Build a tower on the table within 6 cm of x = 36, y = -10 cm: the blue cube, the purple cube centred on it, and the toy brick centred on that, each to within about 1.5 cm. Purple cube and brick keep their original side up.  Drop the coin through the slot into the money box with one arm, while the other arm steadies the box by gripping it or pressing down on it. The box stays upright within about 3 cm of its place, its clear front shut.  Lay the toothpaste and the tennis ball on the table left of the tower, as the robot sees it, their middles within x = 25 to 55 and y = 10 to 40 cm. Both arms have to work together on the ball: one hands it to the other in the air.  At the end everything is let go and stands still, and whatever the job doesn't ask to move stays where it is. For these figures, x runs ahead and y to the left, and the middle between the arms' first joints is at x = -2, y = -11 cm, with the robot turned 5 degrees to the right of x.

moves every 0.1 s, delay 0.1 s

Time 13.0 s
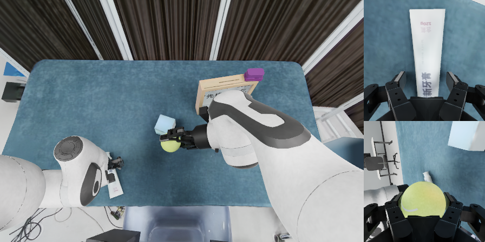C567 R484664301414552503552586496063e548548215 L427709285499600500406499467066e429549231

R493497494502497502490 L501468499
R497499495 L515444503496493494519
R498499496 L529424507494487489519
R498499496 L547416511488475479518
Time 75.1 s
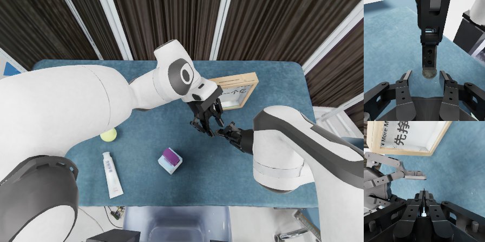C567 R533666311447571547554571454002e554545199 L530670314552571452434499425045e442565256

R505503502
R503503502
R502503502
R507494496 L495489506
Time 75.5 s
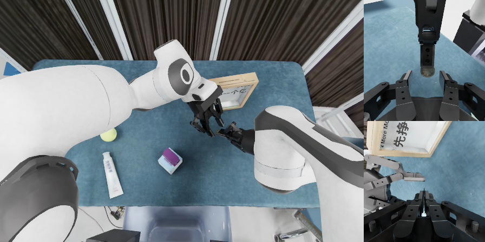C567 R534666311447571547553571453002e554545199 L530670314552571452434499425045e441565256

R513484491 L489478511
R515468504491508496498 L487451515500488497500
R512458513486513494498 L485426516499477495500
R506455519486516493498 L488434510499479495500
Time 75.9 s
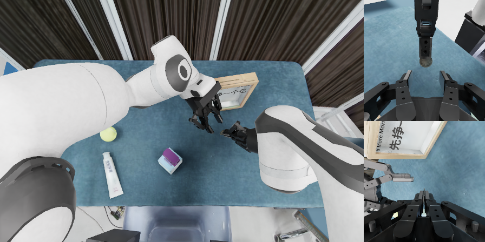C567 R539664311451577542555564446002e554544197 L529662319557570457440499420045e440562253

R500456534485518491498 L475449524499473494533
R498466537487517492498 L479473516499480496533
R499473546485517491498 L472485535498474494532
R502484543486515493498 L480494526497481495520
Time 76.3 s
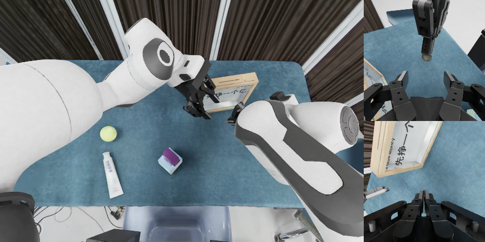C567 R540651319467587537550549429002e553544195 L522649327568568472461502408070e437556245

R503487552482517492498 L475498541497475493508
R503494546484514494498 L483498529498481494500
R504490560479519491498 L477500542498475493500
R503487567477520490498 L474503547498472492500
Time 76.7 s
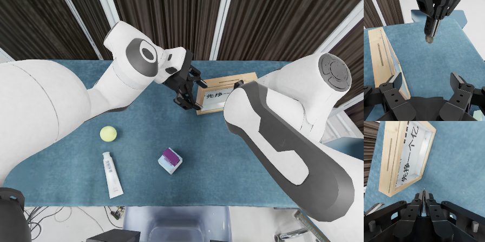C567 R542646331481595527541532415002e551546205 L515650338575565488482502402078e434556245

R503483575475523488498 L471507554498469491500
R501488576477521490498 L483517541498473492500
R500497573480518491498 L498526527497478493500
R498512559487512495498 L515529514498487495500
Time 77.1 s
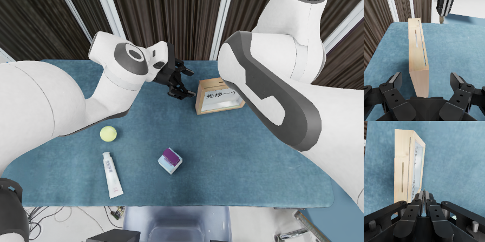C567 R545640348497600506523507403002e551552224 L508653352579561510512501401078e433557247

R496522545492506497498 L527527508500494496500
R494523528496503499498 L534524507501498497500
R494517514497501499498 L536520510501499496500
R494509506 L533515513502499496500
